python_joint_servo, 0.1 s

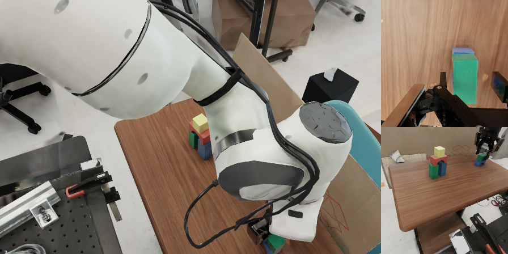R joints -1 38 -11 -105 9 141 63, 631 -128 55, -2 0 -100, 99 16 -2, 58. Camera 373 -326 727, 24 59 -77, 93 -38 0
arm.servo_j([-0.026, 0.664, -0.190, -1.826, 0.162, 2.466, 1.097])
arm.gripper.move(0.058)

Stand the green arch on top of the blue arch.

arm.servo_j([-0.019, 0.644, -0.198, -1.835, 0.157, 2.455, 1.099])
arm.gripper.move(0.057)
